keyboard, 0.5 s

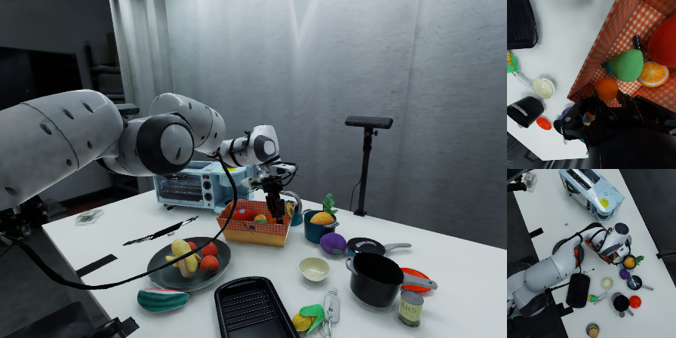R 67 429 814, 11 97 -21, -25 23 94, 46. Camera 499, -1 27 96, 100 5 0

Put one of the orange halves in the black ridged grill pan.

> a13 r60 s16 x40
